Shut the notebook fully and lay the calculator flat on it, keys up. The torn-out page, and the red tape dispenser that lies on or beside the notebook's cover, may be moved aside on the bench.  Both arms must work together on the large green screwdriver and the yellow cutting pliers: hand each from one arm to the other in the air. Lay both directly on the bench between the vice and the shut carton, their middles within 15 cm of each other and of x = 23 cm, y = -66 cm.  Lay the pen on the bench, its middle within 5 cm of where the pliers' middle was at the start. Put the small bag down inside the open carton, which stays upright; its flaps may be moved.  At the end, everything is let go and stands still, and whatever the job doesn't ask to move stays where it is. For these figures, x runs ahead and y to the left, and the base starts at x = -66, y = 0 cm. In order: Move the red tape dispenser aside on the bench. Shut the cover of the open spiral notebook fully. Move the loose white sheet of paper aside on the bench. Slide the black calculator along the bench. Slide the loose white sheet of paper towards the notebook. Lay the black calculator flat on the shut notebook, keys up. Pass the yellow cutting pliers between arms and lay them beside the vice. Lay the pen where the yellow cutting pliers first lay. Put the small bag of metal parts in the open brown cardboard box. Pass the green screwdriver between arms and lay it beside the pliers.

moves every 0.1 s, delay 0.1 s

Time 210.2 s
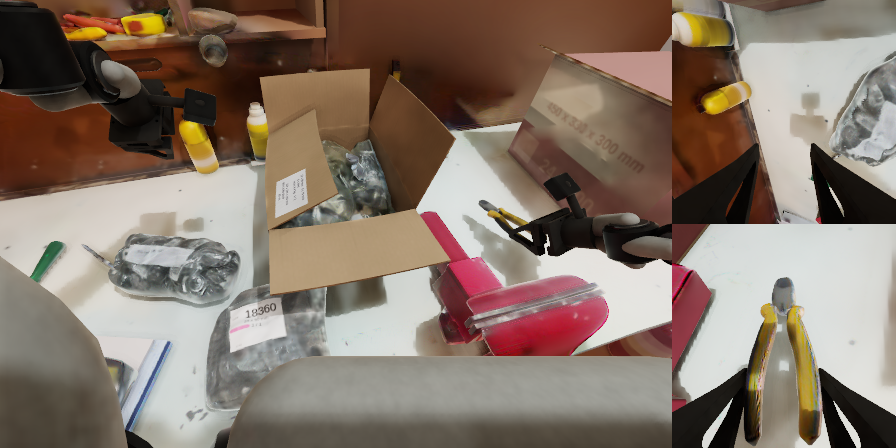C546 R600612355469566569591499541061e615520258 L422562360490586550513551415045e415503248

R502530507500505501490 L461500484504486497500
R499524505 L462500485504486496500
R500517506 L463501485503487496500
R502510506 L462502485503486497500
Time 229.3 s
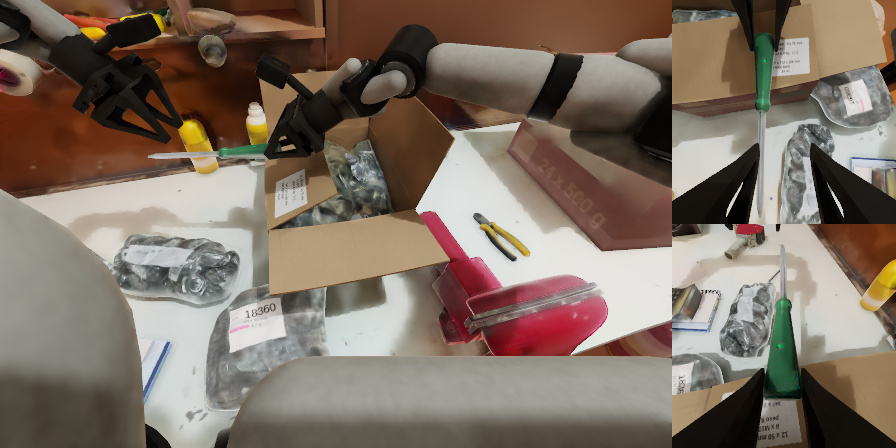C546 R468563357419558502501498600031e577525304 L434551350561579499500499400045e414507260

L494492497
L495493497
L497494498
L498496499
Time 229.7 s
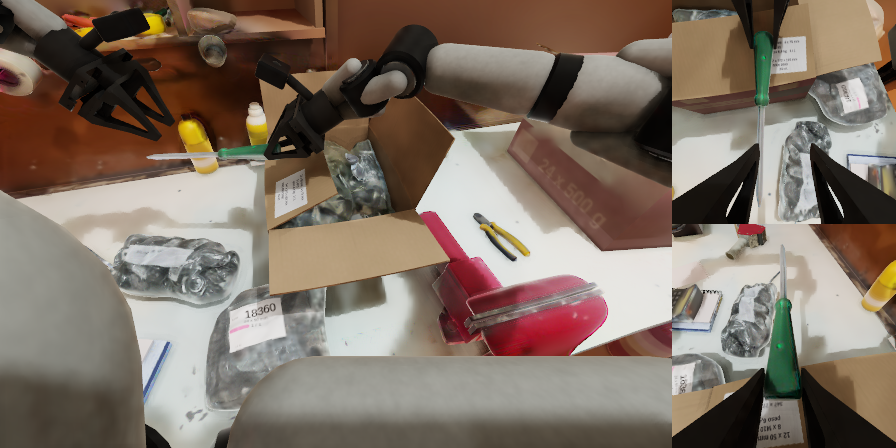C546 R468563357419558501501499600031e577525304 L432549349561579499500499400045e414507259

L499497500
L499497500
L500497500
L500497500
L499498500
L499498500
hold
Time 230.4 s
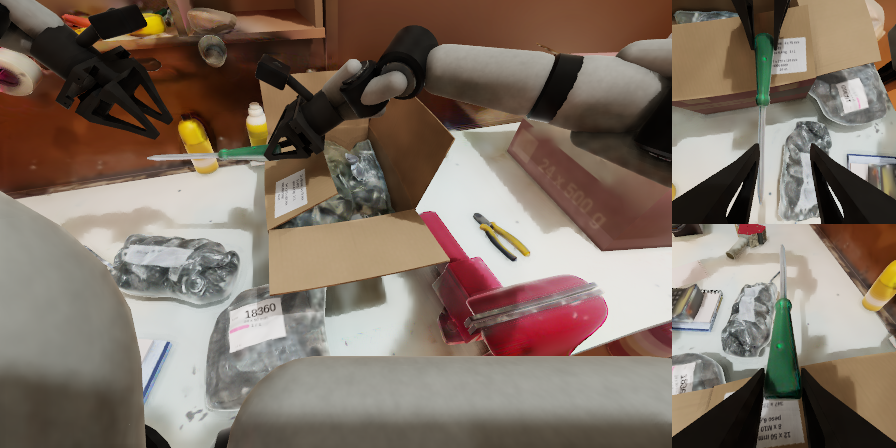C546 R468564357419558501501499600031e578524304 L432548349561579500500499400045e414507258

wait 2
R513492500499502499490 L498512502500500504500
R526484499499504499490 L497526504500500508500
R534479502500505498490 L496534505500500511500
R525481505502504499490 L499529502499501507500
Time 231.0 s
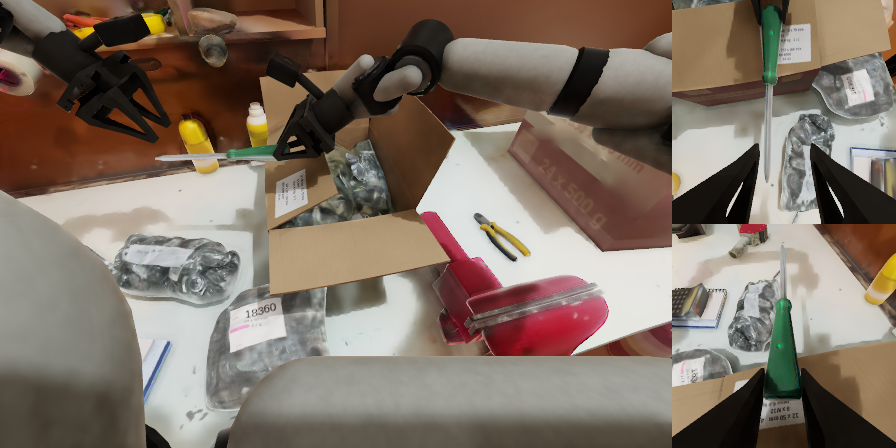C546 R474562355420559501503502600031e582522302 L430552350556583501501501400045e414507259

R524481504502504499490 L499528504500501507500
R527481500500504498490 L498531506501500509500
R532476501500505498490 L498537505499500510500
R524480505502504499490 L500529503499501507500
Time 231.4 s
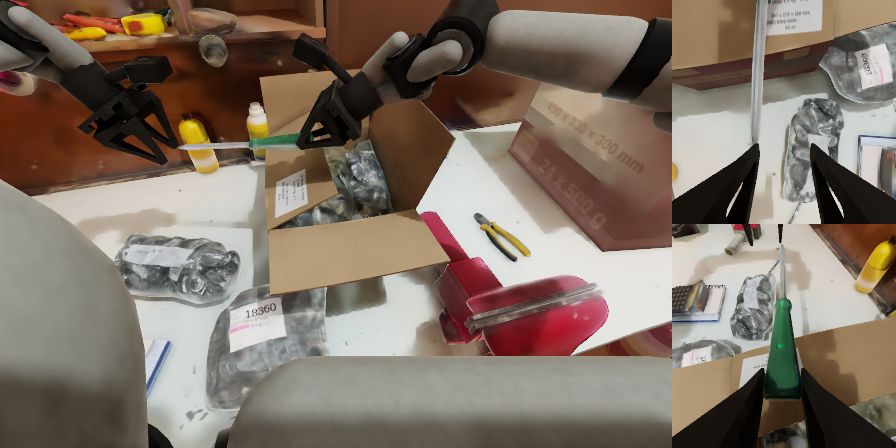C546 R484556355421561505508502600031e589517296 L428563351546589501501501400045e414508260

R525483502501504499490e515493487 L502515502500501503500
R529484500500504498490 L502505501
R535481501500505498490 L501503501
R527487504501505498490 L501503501
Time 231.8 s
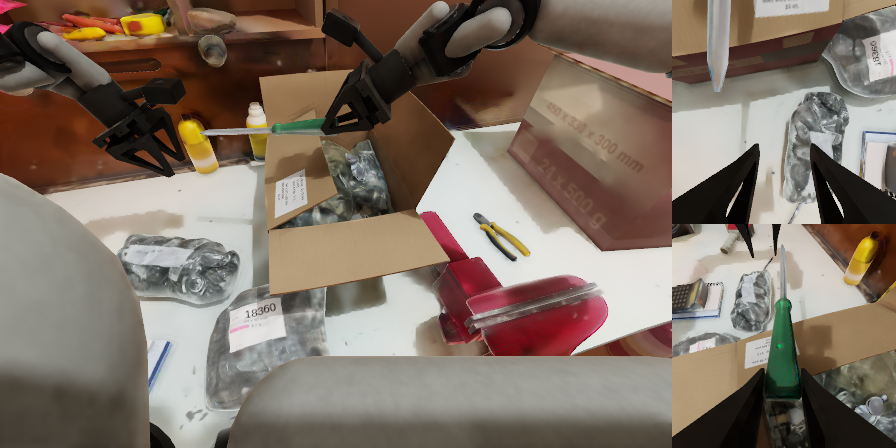C546 R495550355423563509513503599031e595514290 L428568352543590500500500400045e414510261

R525485501501504499490 L501503501
R528485499501504499490 L501503501
R537484501501505499490 L501503500
R528486504502504499490 L501502500
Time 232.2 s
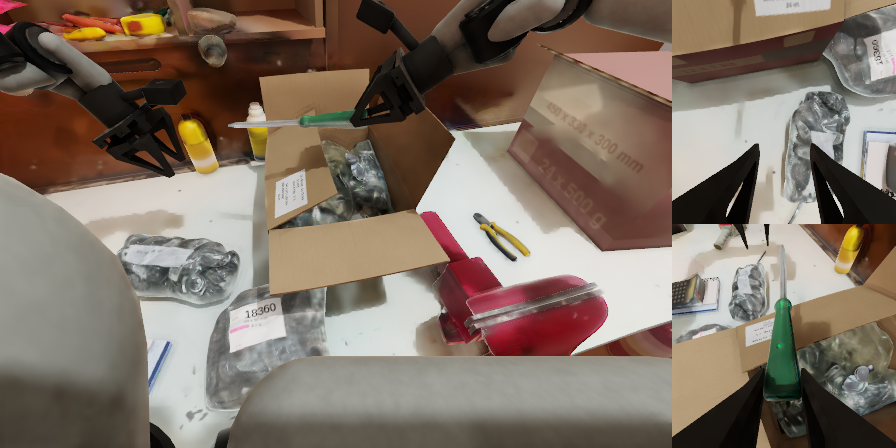C546 R507547355425565513519503598031e600510283 L428568352542591501500500400045e414510261

R526489502501504499490
R529489499501504499490
R537488500501505499490
R528489503502504500490e510498483
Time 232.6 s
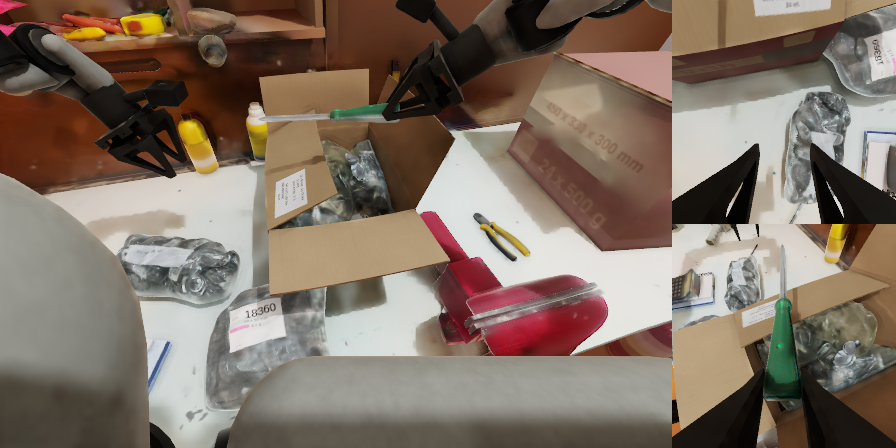C546 R519545354427566516525504597031e604507275 L428569352542591500500500400045e414510261

R526491501502504500490e510499484
R530495499501504499490
R540498501500506498490
R530496503502504499490
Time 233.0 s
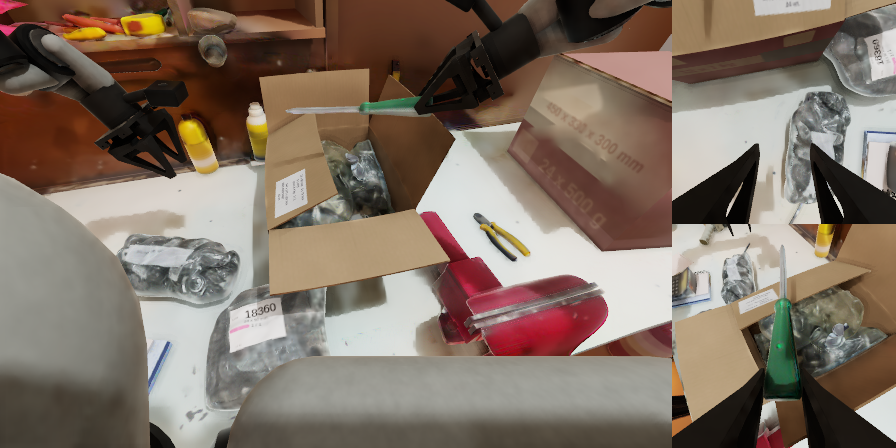C546 R530542353428566520530504595031e608506267 L428569352542591500500500400045e414510261

R529497503502504499490
R533498502501504498490
R540499501501506498490
R529499502502504499490
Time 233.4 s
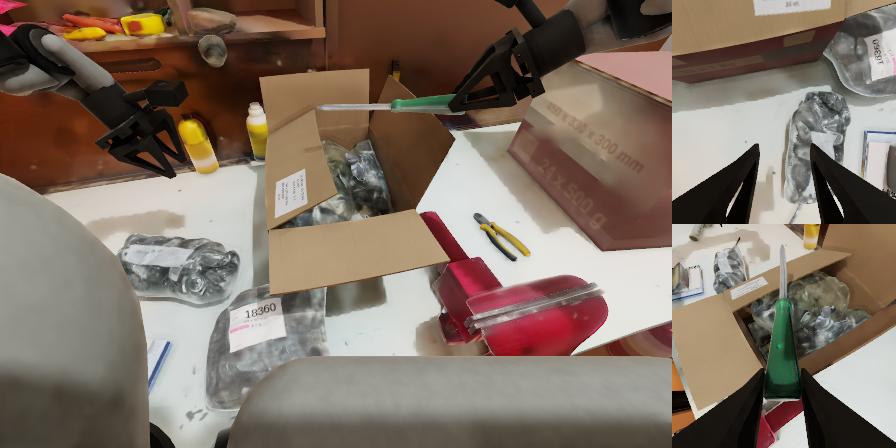C546 R542541353430567524535503594031e610504260 L428569352542591500500500400045e414510261

R530499502501504499490
R534499501501504498490
R542499502501506498490 Le504495501
R534499504501506498490 Le504495501
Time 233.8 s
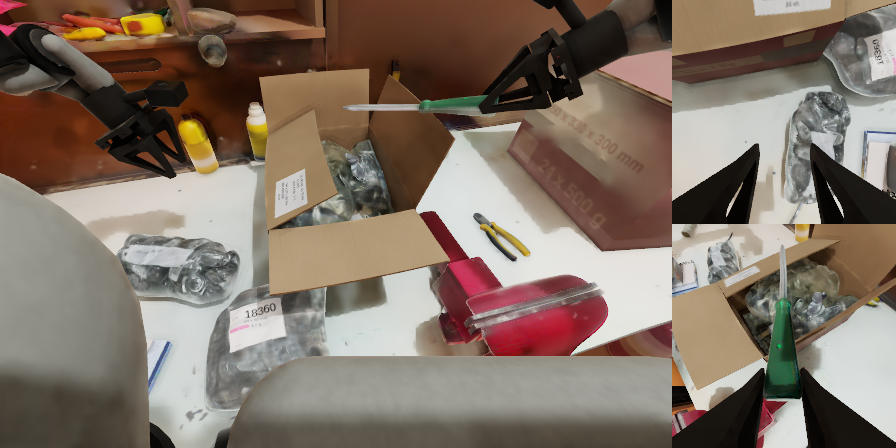C546 R553541352431567527539502592031e611503254 L428569352542591500500500400045e414510261

R531501502501505498490 L502495502
R534503501501504498490 L503494503
R543505501501506498490 L502499500
R534503503500506498490
